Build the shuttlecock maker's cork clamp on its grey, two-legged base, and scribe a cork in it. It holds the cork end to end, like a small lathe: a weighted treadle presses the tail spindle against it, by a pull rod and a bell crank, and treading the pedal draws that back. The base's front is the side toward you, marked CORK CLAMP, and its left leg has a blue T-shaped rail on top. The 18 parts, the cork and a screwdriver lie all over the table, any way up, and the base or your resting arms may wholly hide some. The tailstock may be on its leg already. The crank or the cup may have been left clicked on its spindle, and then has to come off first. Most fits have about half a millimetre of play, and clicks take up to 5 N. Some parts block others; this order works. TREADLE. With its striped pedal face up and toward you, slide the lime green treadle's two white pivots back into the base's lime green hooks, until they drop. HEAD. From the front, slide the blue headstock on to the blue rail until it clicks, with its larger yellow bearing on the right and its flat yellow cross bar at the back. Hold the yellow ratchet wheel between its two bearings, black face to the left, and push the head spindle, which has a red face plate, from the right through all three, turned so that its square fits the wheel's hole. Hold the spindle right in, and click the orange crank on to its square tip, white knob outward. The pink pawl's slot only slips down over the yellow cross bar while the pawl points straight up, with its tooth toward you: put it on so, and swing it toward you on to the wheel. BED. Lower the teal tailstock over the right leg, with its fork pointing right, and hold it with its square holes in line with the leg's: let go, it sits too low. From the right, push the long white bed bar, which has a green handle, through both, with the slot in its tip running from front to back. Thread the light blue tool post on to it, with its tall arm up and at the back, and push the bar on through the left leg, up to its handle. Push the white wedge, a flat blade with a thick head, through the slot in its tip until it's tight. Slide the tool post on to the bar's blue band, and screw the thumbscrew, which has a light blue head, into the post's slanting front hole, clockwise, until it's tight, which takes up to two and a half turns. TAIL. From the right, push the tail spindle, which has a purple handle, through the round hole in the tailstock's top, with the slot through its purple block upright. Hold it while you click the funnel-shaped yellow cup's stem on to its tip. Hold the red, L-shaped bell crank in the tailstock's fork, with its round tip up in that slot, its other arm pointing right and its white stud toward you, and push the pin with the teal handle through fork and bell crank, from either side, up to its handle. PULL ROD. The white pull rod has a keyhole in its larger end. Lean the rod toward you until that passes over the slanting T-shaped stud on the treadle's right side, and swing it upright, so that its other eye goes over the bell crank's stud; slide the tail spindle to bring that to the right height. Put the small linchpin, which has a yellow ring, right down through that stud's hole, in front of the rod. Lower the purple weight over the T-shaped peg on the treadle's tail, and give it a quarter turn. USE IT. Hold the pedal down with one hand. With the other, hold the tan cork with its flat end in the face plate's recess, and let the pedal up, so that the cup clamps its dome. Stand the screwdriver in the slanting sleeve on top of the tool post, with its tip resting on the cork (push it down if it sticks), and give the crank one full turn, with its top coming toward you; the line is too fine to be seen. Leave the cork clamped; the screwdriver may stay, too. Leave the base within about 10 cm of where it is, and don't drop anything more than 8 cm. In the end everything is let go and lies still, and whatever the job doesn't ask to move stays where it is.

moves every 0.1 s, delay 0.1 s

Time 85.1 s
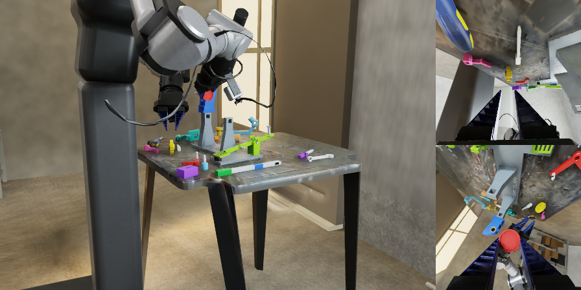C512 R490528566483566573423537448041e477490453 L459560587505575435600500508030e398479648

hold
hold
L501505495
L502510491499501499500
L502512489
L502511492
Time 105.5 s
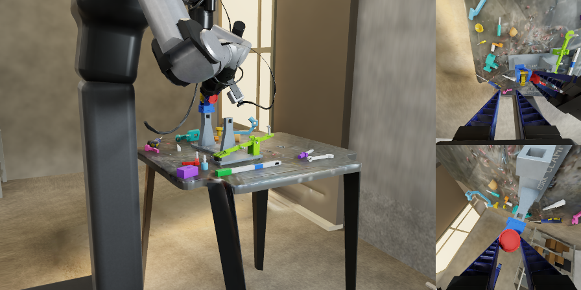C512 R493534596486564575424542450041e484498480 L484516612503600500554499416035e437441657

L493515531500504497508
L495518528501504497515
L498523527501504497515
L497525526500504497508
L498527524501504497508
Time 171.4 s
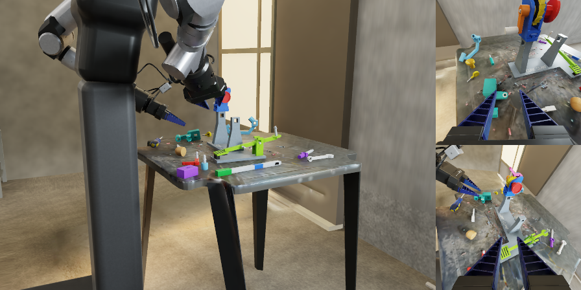C512 R496536554521552583596473493032e488465439 L469561623591542501504494400050e360483609

R496514473497512506500 L498519536508496493500
R497509484498507504500 L498512522504498496500
R496510482498508505500 L498506509
R497514474497512506500 L499500502
R495515474497511506500
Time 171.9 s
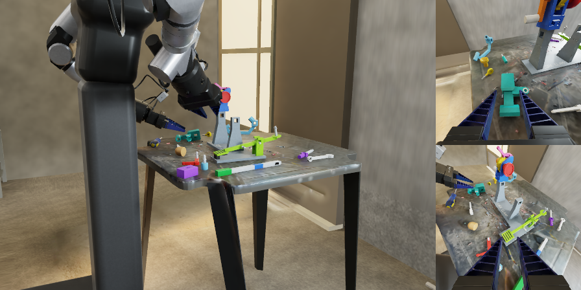C512 R494542542530558576595481477032e480465434 L468567633593535507508501400050e366490605

R496515475498512505500
R497518470497515506500
R496516475497512505500
R497516477498512504500e477502495
R498519472498515506500
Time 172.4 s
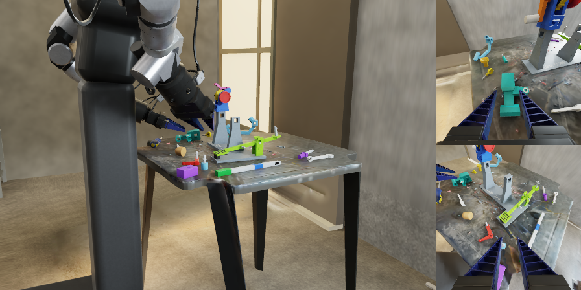C512 R492549529540564566590488457032e470465430 L468567633593535507508501400050e366490605

R497516476498512505500
R499516478498512503500
R499519475499515504500
R498516480499512504500
R500514484499511503500
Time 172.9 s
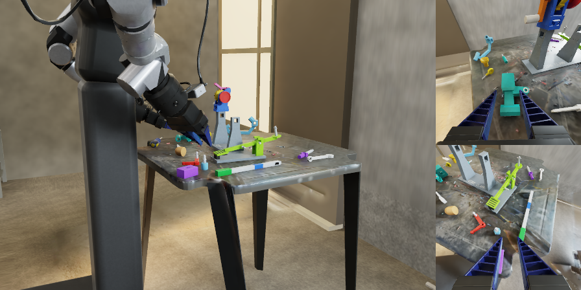C512 R491558518549568554577494437032e460467429 L468567633593535507508501400050e366490605

R501514485499512503500
R500515485499511502500
R501511490500508502500e486505502
R502510493500507502500
R503509495500507501500
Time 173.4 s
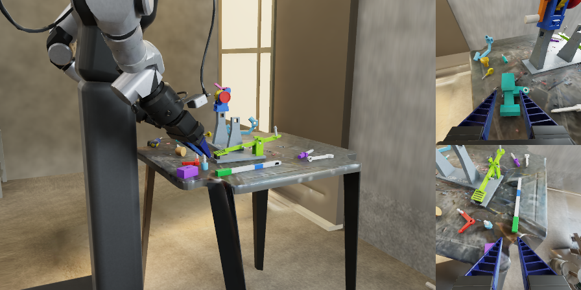C512 R491564512555571545565497424032e453470431 L468567633593535507508501400050e365490605

R503508496500506501500
R503506497499505501500
R503506497499505501500
R502505498500504500500
R502506498500504500500
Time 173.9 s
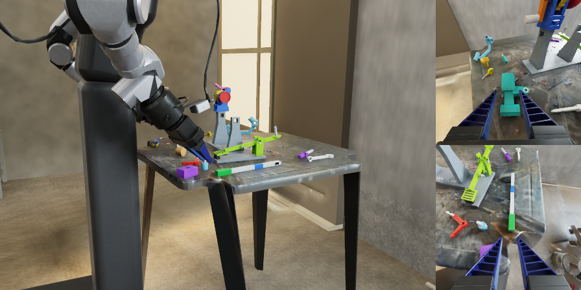C512 R492567510558572539558497419032e451473433 L468567633593535507508501400050e365490605

R502506497500504501500
R502504498500503501500
R502501499
hold
hold
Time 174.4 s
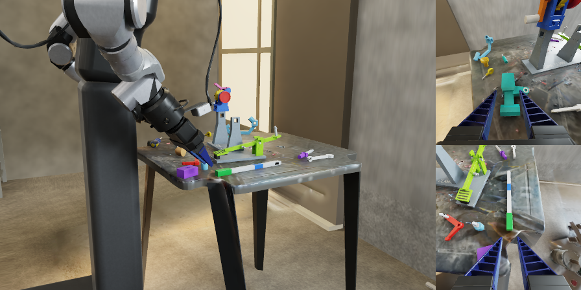C512 R493569509559572536555498416032e449475434 L468567633593535507508501400050e366490605

hold
L507503500500499500500
L513505501
L517505501501499500500
L514505501
L511505499
L508505500
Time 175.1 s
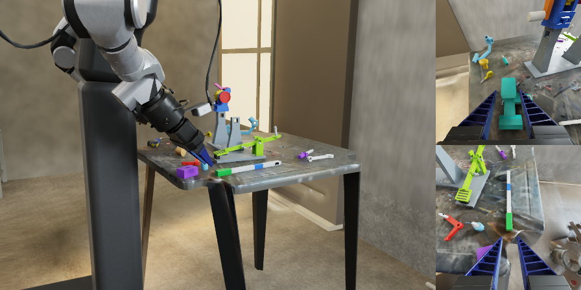C512 R493569509559572536554498416032e449475434 L474569634593535509509502400050e369493605

L507504500
L507503500
L506503499
L504502499
L504502499
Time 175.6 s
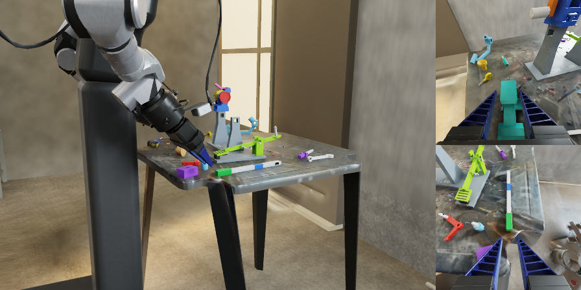C512 R493569509559572536554498416032e449475434 L477570634593535509509502400050e372495606

L505503500
L505503500
L503502499
L501501498
L501501499500500500460
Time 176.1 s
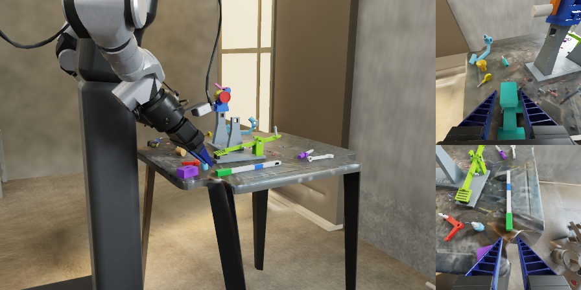C512 R493569509559572536554498416032e449475434 L478571635593535509509502400050e373495606

L501501499500500500460
L501501499500500500464
L500501499500500500468
L500501499500500500468
L500501500500500500468
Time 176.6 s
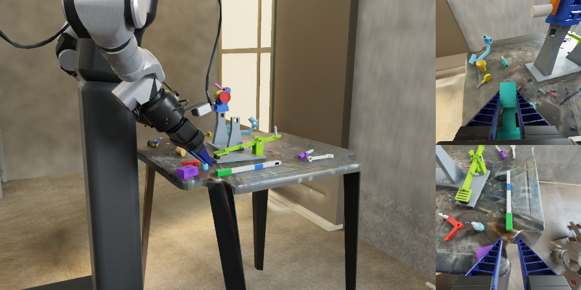C512 R493569509559572536554498416032e450474433 L478571634593535509509502400033e373495606

hold
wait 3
R501497488 L499489500
R503493476 L499477500
R503492467 L503471494497500501490
R503491466 L506472488493500503490
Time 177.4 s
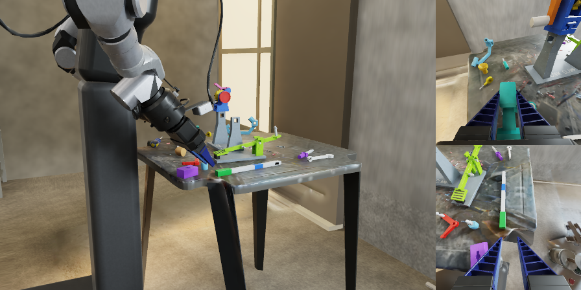C512 R494568505559572536554498416032e450471431 L478567635593535510510502400033e370493607

R502492469 L507474486493501502490
R502492470 L506478485492501503490
R503491468 L505482483489500505490
R502493469 L506484484490500505490
R502493468e497475494 L505486486489500505490
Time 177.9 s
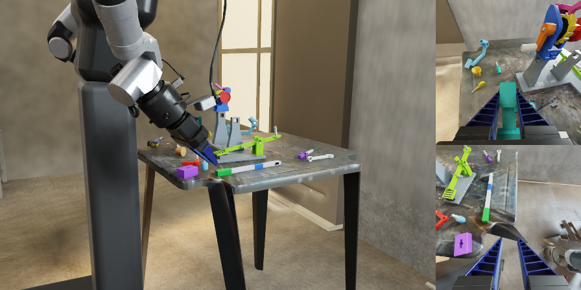C512 R496562487559572537554498416032e453455425 L480556628589545504512486402033e365483619

R502492465e498474495 L505486487488500506490
R502493466 L505488489490500505490
R502494467 L505489489490500505490
R502493465 L503492490489499507490
R502494467 L503491492491499506490
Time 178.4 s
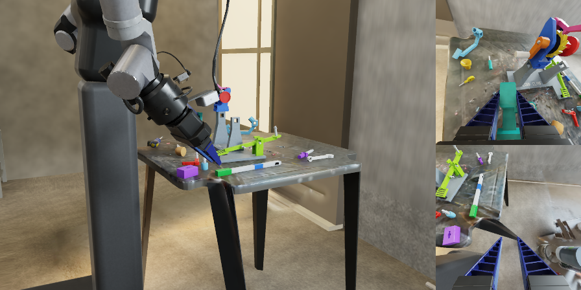C512 R498558472559572537554499416032e454443423 L481552623583556496517468407033e368476633

R500497481 L502492491489498507490
R499500494 L501493491486497509490
R499501499 L502493492486497510490
L501494493486497510490e526477530
L501495494487497511490e527477527
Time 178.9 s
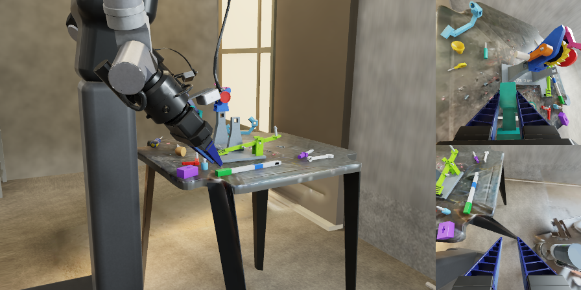C512 R499556466559572536554498416032e457439422 L481550619573567486530451418033e376467646

L500497494487496512490
L500497495488495511490
L499499497488495512490
L498501499489495513490
L499502501490495513490
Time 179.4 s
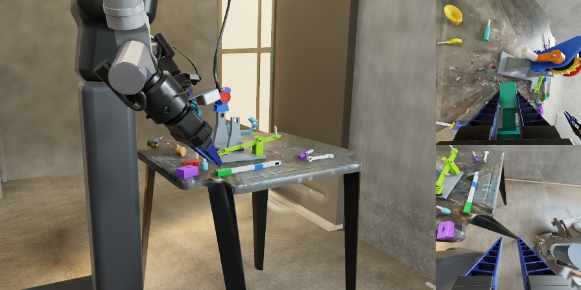C512 R498556466559572536554498416032e457439422 L479549616557578474550442436033e389458656

L498503501490494513490
L498504503491493513490
L497505504491493514490
L497505504491493514490
L498507505492493514490
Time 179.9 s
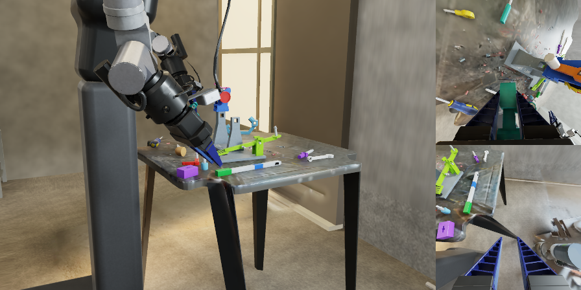C512 R498556466559572536554498416032e457439422 L477552617539585465572448454033e398456659

L497508505492492515490
L496509507493492515490
L496510509494492515490
L495512510494492516490
L495514511494492516490
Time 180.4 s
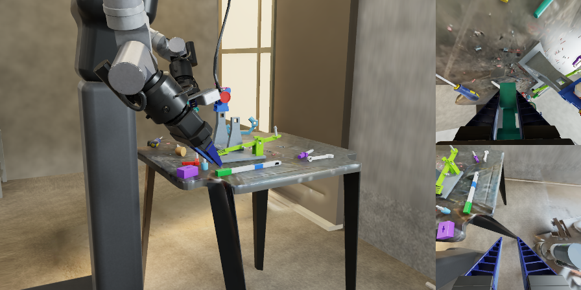C512 R498556466559572536554498416032e457439422 L473557620519588457590467471033e406461658

L494517514495491516490
L493518515497492515490
L496512511498495509490
L498509509499497506490
L497509509499497505490
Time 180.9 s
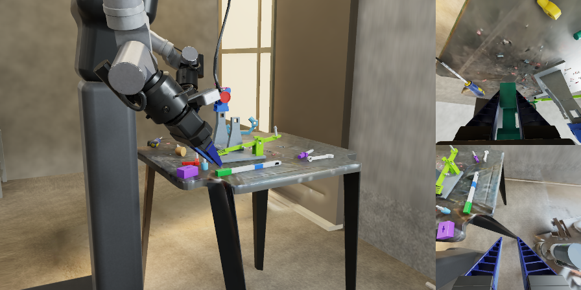C512 R498556466559572536554498416032e457439422 L469565625503588452598488483033e414468655

L498508508499497505490
L498507508499498504490
L500506506499498503490
L499505505500498502490
L499503503500499502490
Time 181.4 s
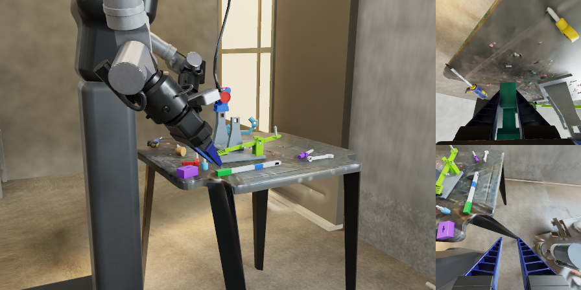C512 R498556466559572536554498416032e457439422 L468569629498587451599496487033e419471653

L499503503500499502490
L500504503500499502490
L500504504499499502490
L501502502
hold
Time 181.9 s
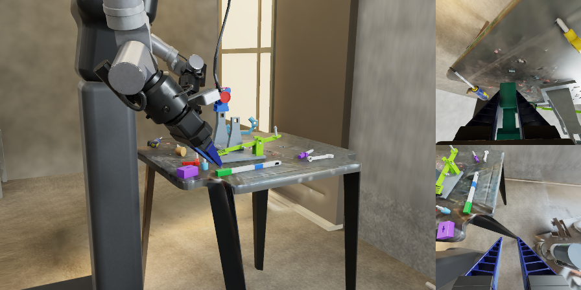C512 R498556466559572536554498416032e457439422 L467571630495587450599500489033e421473652

hold
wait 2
L501502500
L501506500500499499490
L501505501
L499504501
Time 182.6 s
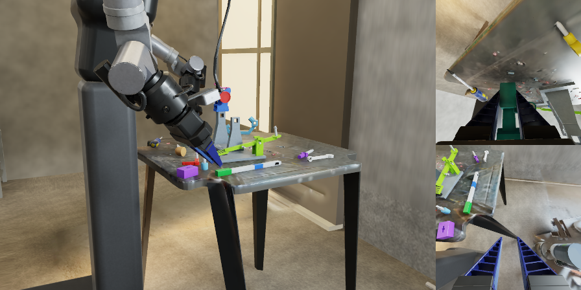C512 R498556466559572536554498416032e457439422 L467572631496587450599499489033e421474651

L500504500
L500505500
L500506501
L500506501501499499490
L500505501
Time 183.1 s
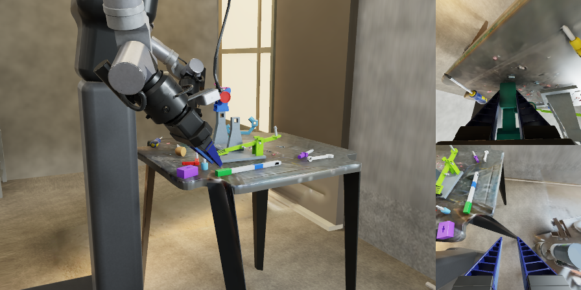C512 R498556466559572536554498416032e457439422 L467574630496587450599499490033e422475650

L499503501
hold
L500501501500500500514
L500501501500500500513
L500501501500500500511
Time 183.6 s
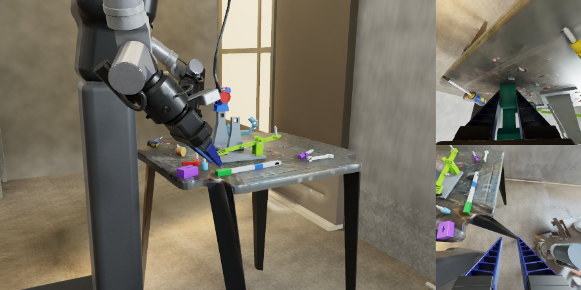C512 R498556466559572536554498416032e457439422 L468575631497587450600498491038e422475650

hold
hold
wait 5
R513500507499500501500 L500492504
R526500514498500503500 L500484509
R529496519499499502500 L501484509
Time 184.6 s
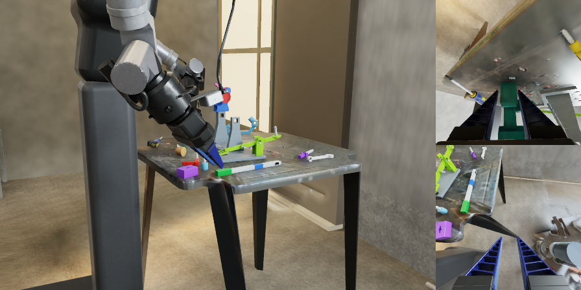C512 R501557466557574534554497416032e459439423 L467573632497587450600498490044e422475651

R526496522499499503500 L505486508501501499500
R526498525498500504500 L508486509501502498500
R529497529498500504500 L510484511501503497500
R518497519 L505490507501502498500
R516496521498499503500 L508493506502504496500
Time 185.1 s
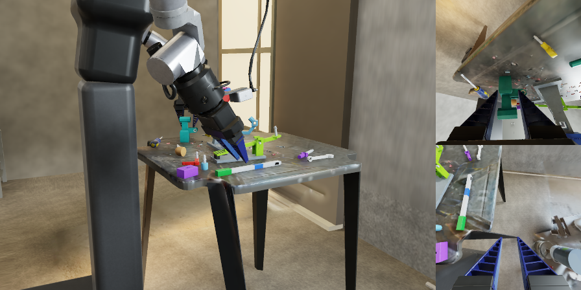C512 R515557476552579531554498416032e472440425 L470566637498588452599496487044e422471653

R516499525496500507500 L512494506503508494500
R524495535497499506500 L515492507503509492500
R515496522498499503500 L510495504502506495500
R511497524497499504500 L506495503503506496500
R509500529495500508500 L507494502503508494500
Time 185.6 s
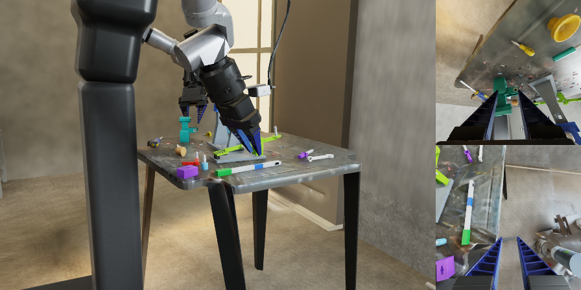C512 R522556487544586525554497416032e483443429 L475563639500590456596487475044e423469654

R515496540496500508500 L508493503503510493500
R510497524497500504500 L505495502502506496500
R506498523496500505500 L505494501503506495500
R499502528493500510500 L505493501504509493500
R503499535494499508500 L504494500504510494500
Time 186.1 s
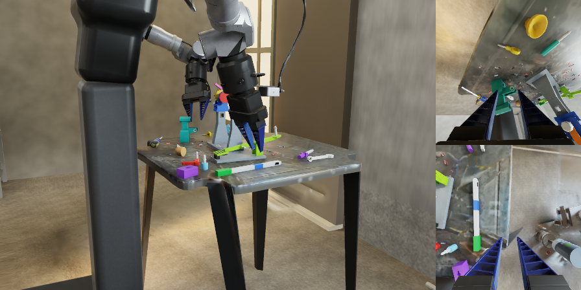C512 R524557498532593518554498416032e492451436 L478560640503591460591480463044e422467655

R494502529493500509500 L503494499504510494500
R484506528492500511500 L503492499505512493500
R486505523494500509500e512526529 L501494499504510494500
R481507513495500508500e504521521 L501494497503509495500
R473510506494501508500 L499495498504509495500
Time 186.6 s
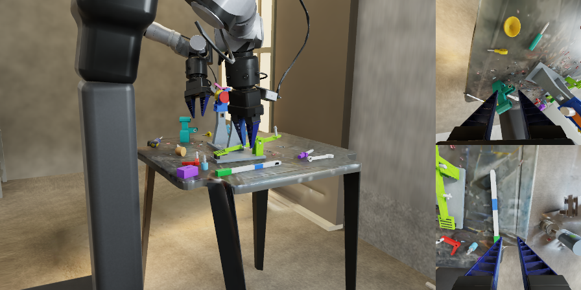C512 R519559515513599506555498416032e502466453 L480556640508594466578473443044e419463657

R467512505494500508500 L500494498505510494500
R468512498496500506500 L499494497505510495500
R468513491497500505500 L499494496504510495500
R465513488496500504500 L499494496504511495500
R477508493498500502500 L498497498503507497500
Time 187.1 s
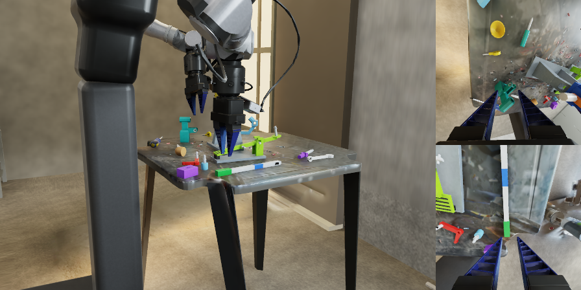C512 R503565514502600498554497416032e501473457 L480553639511596473563472428044e415459659

R491502498 L498496496504509496500
L496494495507513494500
L495492492507516493500
L493493491507516494500
L491494492508516494500
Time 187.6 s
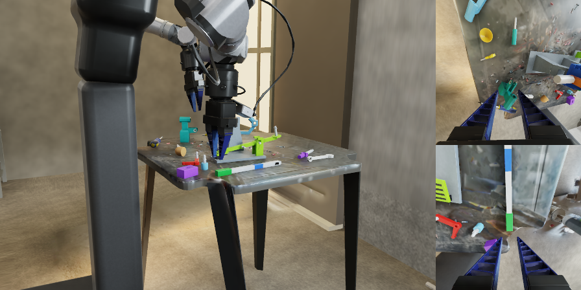C512 R499566513500600497555497416032e500475457 L480550638516597479546474415044e412456660

L490495490508516495500
L488496489508516496500
L488496488508516495500
L484498488508516496500
L482499487508515497500
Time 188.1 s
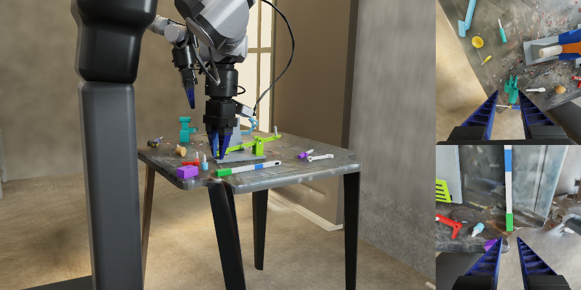C512 R499566513500600497554497416032e500475457 L476547635522597490516486402044e407451661

L487500490505509498500e491501499
L489501492502506499500e492503499
L491502494502505499500
L490502494503505500500
L491502494502504500500
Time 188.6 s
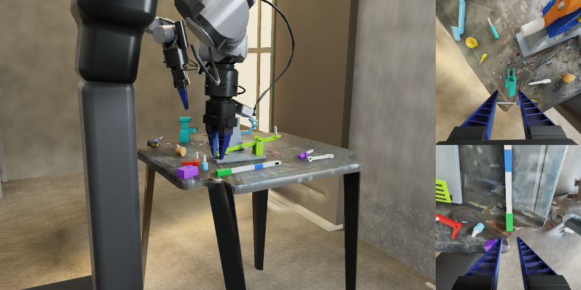C512 R499566513500600497554497416032e500475457 L470547631525597496498496400044e403450661

L492502495501503500500
L493502496501503500500
L493502496502503500500
L493502496502503500500
L493501496
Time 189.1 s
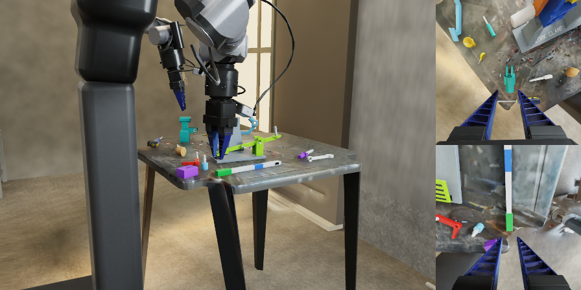C512 R499566513500600497554497416032e500475457 L467548629526597498492500400044e402450661

L495501498
L497501499
L498501499
L498501499
L498501499
L498501499
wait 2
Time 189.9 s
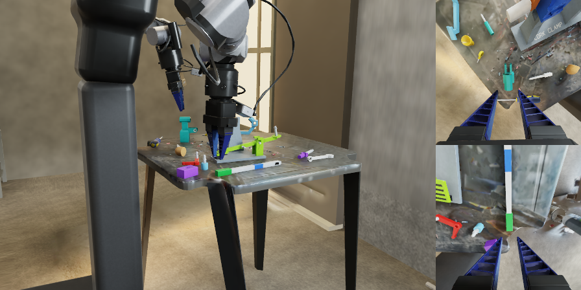C512 R499566513500600497554497416032e500475457 L466548629525597498491500400044e401450661

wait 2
L502507500
L503513500500500499500
L503516500
L502514500
L503511500
L502509501
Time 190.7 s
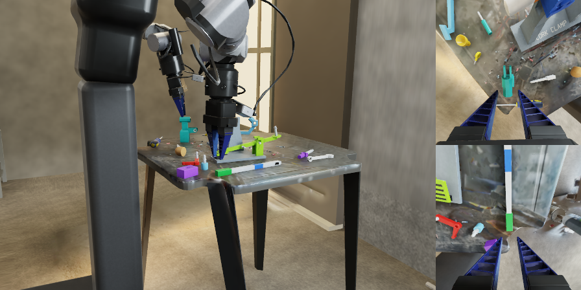C512 R499566513500600497554497416032e500475457 L467554628526597498491500400044e402455660

L502507501
L502506501
L502506500
L501504500
L501504500
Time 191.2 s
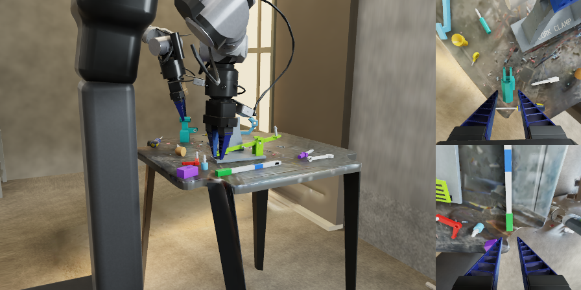C512 R499566513500600497554497416032e500475457 L468557628526597498491500400044e403458659

L502505501
L501505501
L501502501
hold
L500500500500499500460
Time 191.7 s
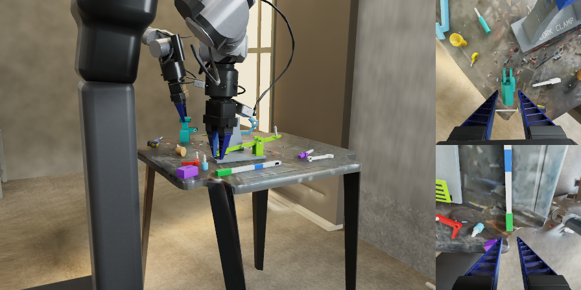C512 R499566513500600497554497416032e500475457 L469559628526597498491500400044e403459659

L500500500500499500460
L500500500500500500470
L501500500500500500480
L501500500500500500480
L500500500500500500480
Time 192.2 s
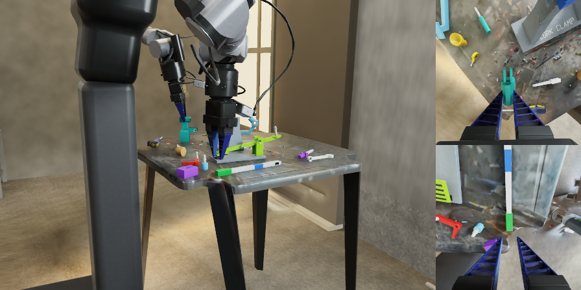C512 R499566513500600497554497416032e499475456 L469559628526597498491500400021e403458659

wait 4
R498500498504500494500 L500488500
R496500497508500488500 L500477500
R488501496508499489500 L504467499500503499490
R489502497508499491500 L504464497500505500490
R491502498507499493500 L504468498501505500490
R493502498503500497500 L506470494501506500490
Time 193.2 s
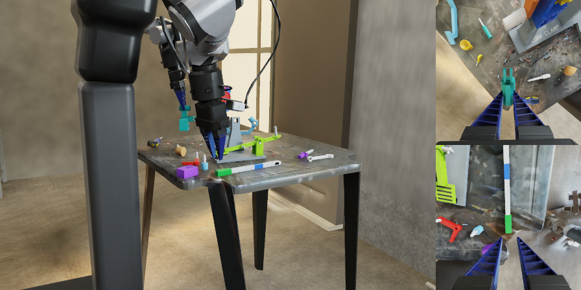C512 R498566512520597510554497416032e493473448 L469546628525597497488500401021e403450661

R495501500 L508468489501509500490
L512465488501510500490
L508476492501507500490
L511478490501507499490
L511475484500510501490
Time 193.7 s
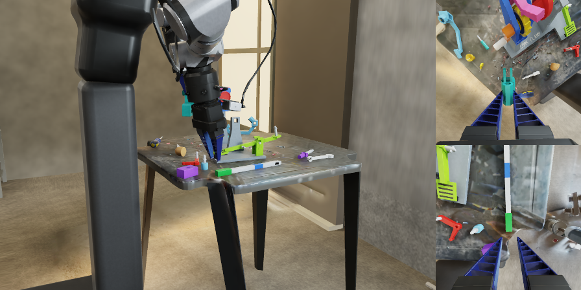C512 R497567512522597511554498416032e491473446 L472532623523597494475500403021e408445662

L516471480500512500490
L512480487501507499490e514506499
L512482486501508499490e517509498
L514480480500511501490
L519476477500512500490
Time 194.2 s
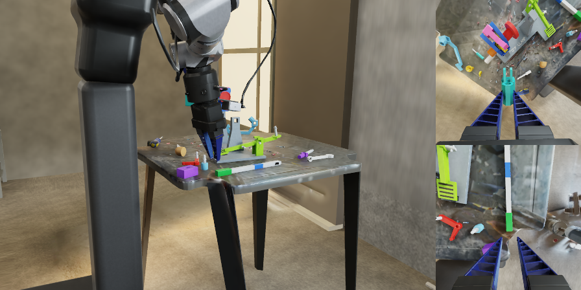C512 R497567512521597511554498416032e491474446 L477521614520597491459500409021e417447661

L514483486500508499490
L514485484500508499490
L516484479501511500490
L520481474500513500490
L513489486500508500490
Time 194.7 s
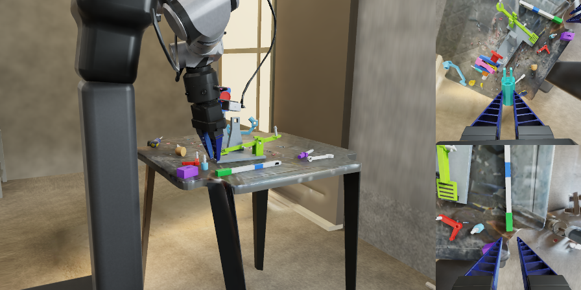C512 R497567512521597511554498416032e491474446 L485512603518597487442500418021e431449658

L514491485500508500490
L517490479500512500490
L520487475500513499490
L520491476500513500490
L522494473500514500490e530491482
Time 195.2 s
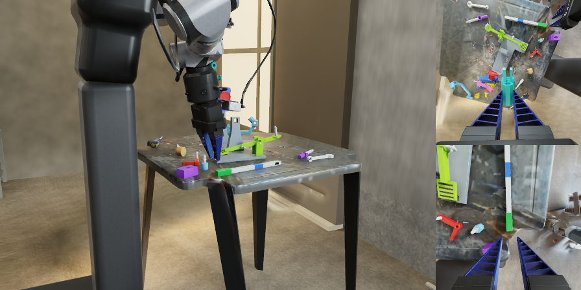C512 R497567512521597511554498416032e491474446 L494506592515597483427500432021e445450651

L519497478500512500490e525489485
L520502480500513499490
L521508479499514499490
L519509481499511499490
L514512490500507500490
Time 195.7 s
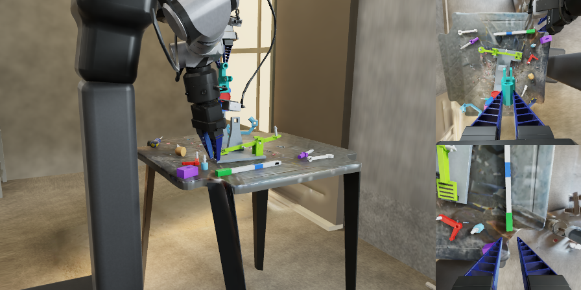C512 R497567512521597511554498416032e491474446 L504507580512597478412500452021e457449643

L510515495500506500490
L507515497500505500490
L505513498500504500490
L504510498
L503508499500502500490
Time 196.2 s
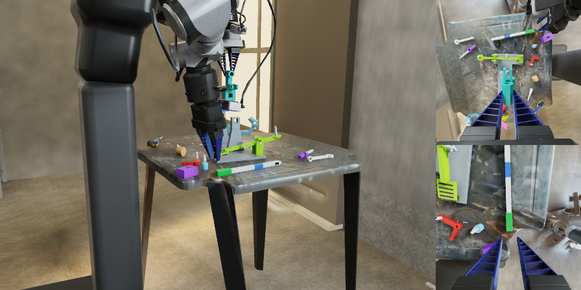C512 R497567512521597511554498416032e491474446 L509514577510597477408500461021e460452639

L503507499
L503506500500502500490
L502505499
L502505499500501500490
L502506499500502500490
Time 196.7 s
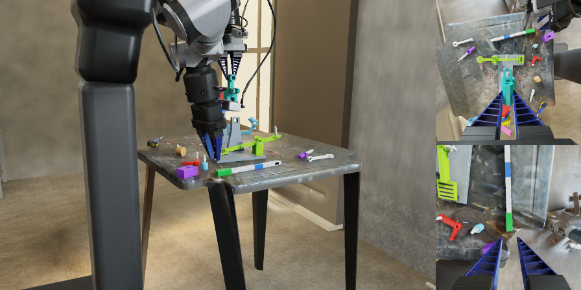C512 R497567512521597511554498416032e491474446 L510517576509597476407500464021e461454638

L501504500
L500502501
hold
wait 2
R502507500
R503514501501499501500
